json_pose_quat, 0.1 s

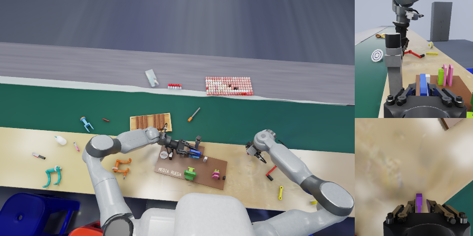R 473 -405 34, 11 -11 -99, 68 73 -1, 27. L 424 -59 100, -17 -95 -26, -98 17 2, 26. Camera 69 37 1256, 44 2 -90, 8 -100 1
{"right": {"position": [0.473, -0.405, 0.034], "rotation": [0.073, 0.365, 0.928, -0.033], "gripper": 0.027}, "left": {"position": [0.424, -0.059, 0.100], "rotation": [0.472, 0.513, -0.604, 0.387], "gripper": 0.026}}

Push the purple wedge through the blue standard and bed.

{"right": {"position": [0.472, -0.408, 0.024], "rotation": [0.071, 0.366, 0.927, -0.036]}, "left": {"rotation": [0.472, 0.512, -0.604, 0.387], "gripper": 0.028}}
